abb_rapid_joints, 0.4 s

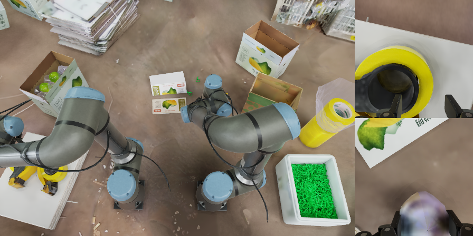R joints -71 -98 -131 -42 92 61, 434 -184 42, 0 1 -100, -67 -74 0, 58. L joints -5 -100 -105 -66 91 -5, 176 710 162, 0 0 -100, 100 -1 0, 54. Camera -231 -43 1269, 46 1 -89, 1 -100 -1
T_ROB_R: MoveAbsJ [-70.8,-97.7,-130.9,-41.6,91.8,60.8], vmax, fine, tool0;
T_ROB_R: g_MoveTo 57.8;
T_ROB_L: MoveAbsJ [-5.2,-100.1,-105.4,-65.9,90.7,-4.5], vmax, fine, tool0;
T_ROB_L: g_MoveTo 54.3;

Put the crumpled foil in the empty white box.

T_ROB_R: MoveAbsJ [-71.0,-96.9,-129.9,-43.2,91.8,60.8], vmax, fine, tool0;
T_ROB_R: g_MoveTo 18.3;
T_ROB_L: g_MoveTo 53.7;
